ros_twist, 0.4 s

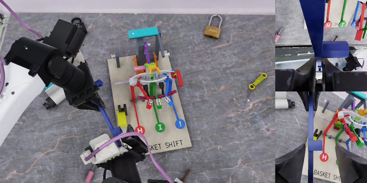R 196 59 216, 94 30 -18, 35 -87 36, 53. L 268 112 227, 11 -33 -94, 36 -87 35, 8. Camera 5 6 868, 42 1 -91, 0 -100 -1

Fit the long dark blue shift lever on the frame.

right_twist: {linear: {x: -0.001, y: -0.001, z: 0.001}, angular: {x: 0.00, y: 0.00, z: 0.00}}
right_gripper: {position: 0.054}
left_twist: {linear: {x: -0.001, y: 0.001, z: 0.000}, angular: {x: 0.00, y: 0.00, z: 0.00}}
left_gripper: {position: 0.000}
